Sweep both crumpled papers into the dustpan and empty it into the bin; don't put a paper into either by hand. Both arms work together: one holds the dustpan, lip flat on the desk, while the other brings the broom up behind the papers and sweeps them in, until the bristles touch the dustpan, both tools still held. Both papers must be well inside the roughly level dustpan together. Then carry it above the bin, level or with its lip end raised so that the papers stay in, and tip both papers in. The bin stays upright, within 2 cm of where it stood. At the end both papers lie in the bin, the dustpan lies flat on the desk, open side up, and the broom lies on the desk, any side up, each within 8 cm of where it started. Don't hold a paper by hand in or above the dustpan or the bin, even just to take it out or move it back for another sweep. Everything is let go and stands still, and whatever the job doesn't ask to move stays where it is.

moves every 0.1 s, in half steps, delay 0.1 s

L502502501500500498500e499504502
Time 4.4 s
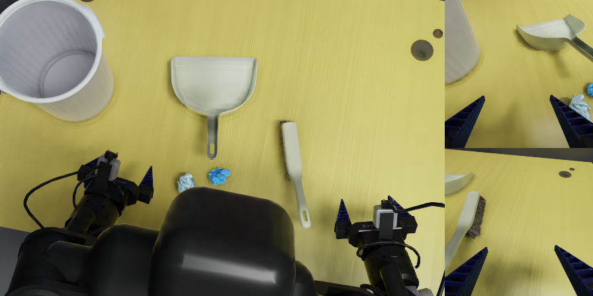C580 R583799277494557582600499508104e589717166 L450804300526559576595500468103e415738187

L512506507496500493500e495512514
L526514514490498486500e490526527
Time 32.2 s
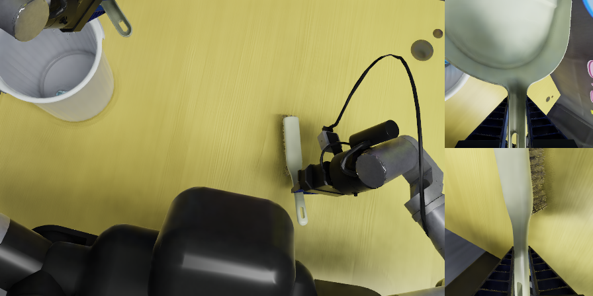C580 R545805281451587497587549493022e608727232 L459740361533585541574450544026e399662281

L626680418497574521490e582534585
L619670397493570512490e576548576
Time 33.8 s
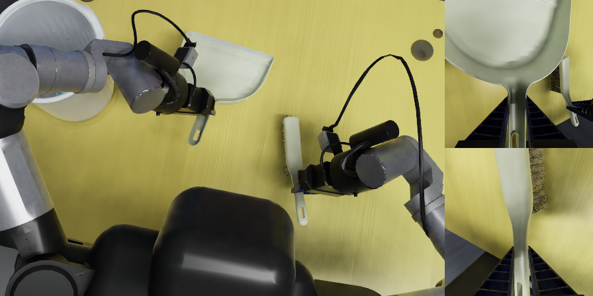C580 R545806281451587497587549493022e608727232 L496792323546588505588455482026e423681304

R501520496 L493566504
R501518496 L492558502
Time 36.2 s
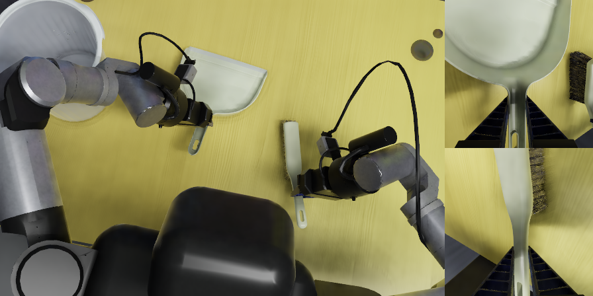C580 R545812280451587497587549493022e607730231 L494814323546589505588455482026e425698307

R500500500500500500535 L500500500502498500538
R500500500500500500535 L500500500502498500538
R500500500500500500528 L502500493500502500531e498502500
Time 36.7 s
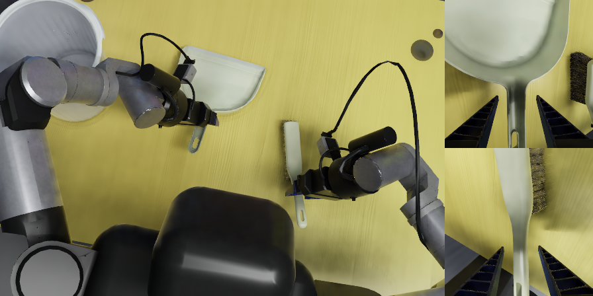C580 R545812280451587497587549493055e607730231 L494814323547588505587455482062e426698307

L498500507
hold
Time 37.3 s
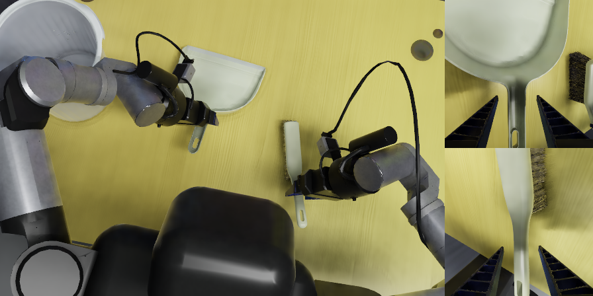C580 R546811280451587497587549493055e608728231 L493813324547588506588455482062e424696306

R534440498 L473440500
R541432500 L472430503
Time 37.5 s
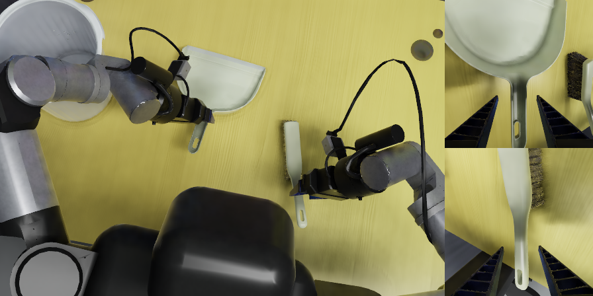C580 R550804280451587497587549493055e610724230 L490807325546588506588455483062e420692305

R539432499 L471430501
R529450499 L480448501
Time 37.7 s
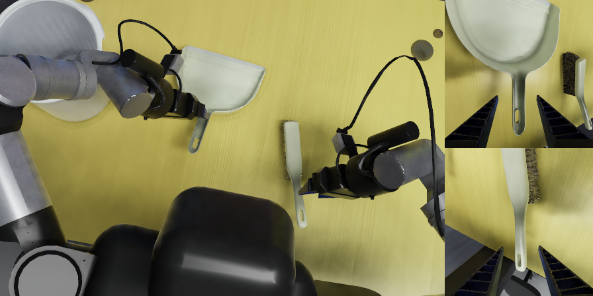C580 R554796279451587497587549493055e612719228 L486799326546588506588455483062e414688302

R518470500 L489466498
R508488498 L499484494
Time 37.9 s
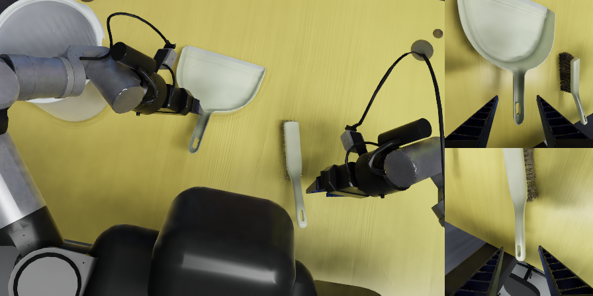C580 R555794279451587497587549493055e613717228 L485796326546588506588455483062e412686301

R504496501 L501494496
L502498493
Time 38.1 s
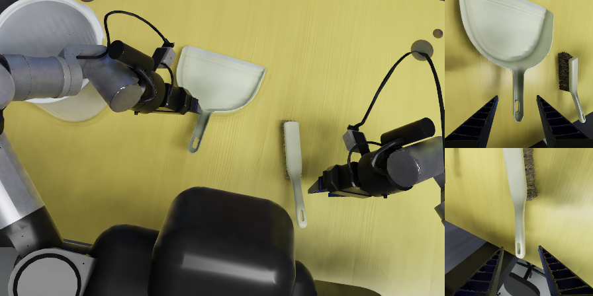C580 R556794279451587497587549493055e613717227 L485796326546588506588455483062e412686301

L502500493
L503500495
L501500496
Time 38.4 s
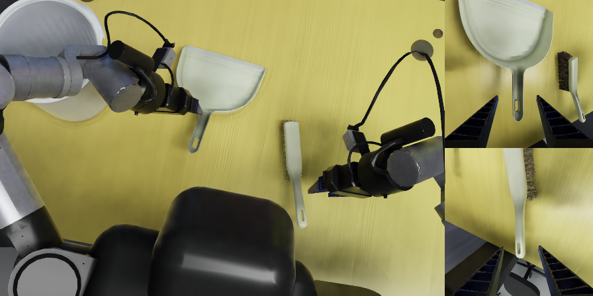C580 R556794279451587497587549493055e613717227 L485796326547588506588455482062e412686301

hold
hold
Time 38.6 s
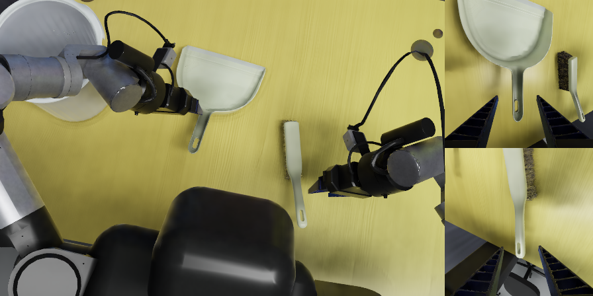C580 R556794279451587497587549493055e613716227 L485796326547588506587455482062e412686301

hold
hold
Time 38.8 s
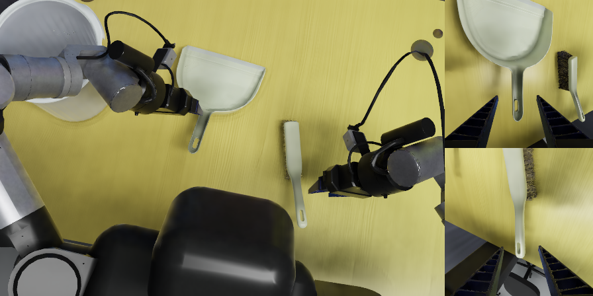C580 R556794279451587497587549493055e613716227 L485796326547588506587455482062e412686301

hold
hold
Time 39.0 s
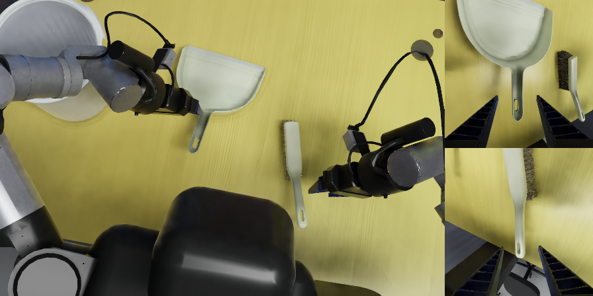C580 R556794279451587497587549493055e613716227 L485796326547588506587455482062e412686301

hold
hold
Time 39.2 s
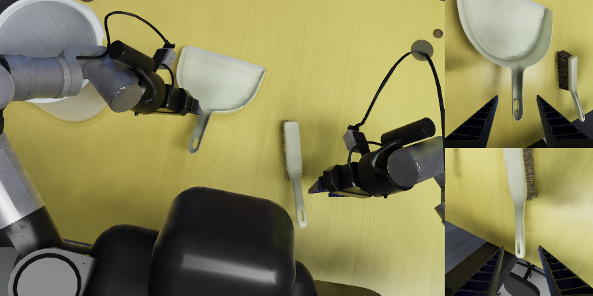C580 R556794279451587497587549493055e613716227 L485796326547588506587455482062e412686301

hold
hold
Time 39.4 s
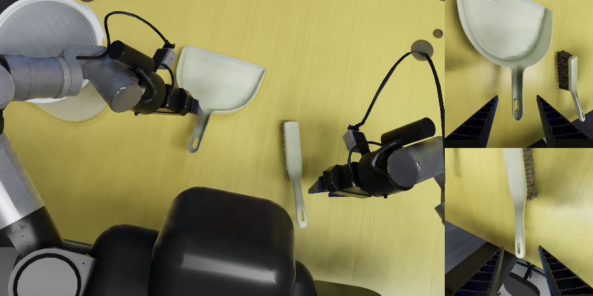C580 R556794279451587497587549493055e613716227 L485796326547588506587455482062e412686301

hold
hold
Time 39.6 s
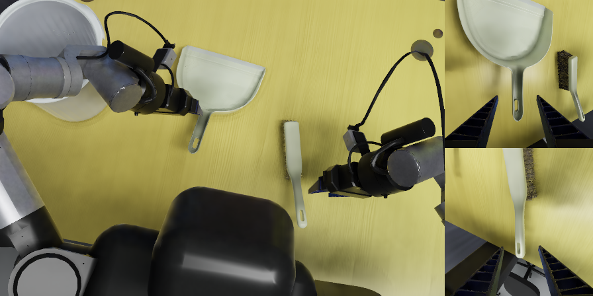C580 R556794279451587497587549493055e613716227 L485796326547588506587455482062e412686301

hold
hold
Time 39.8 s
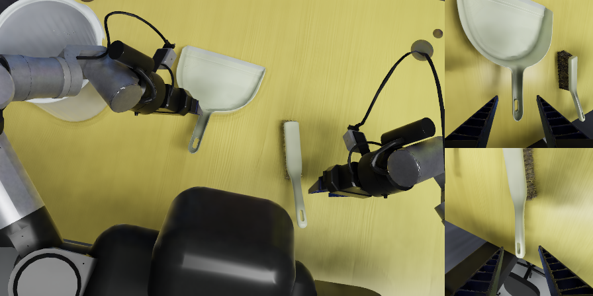C580 R556794279451587497587549493055e613716227 L485796326547588506587455482062e412686301

done
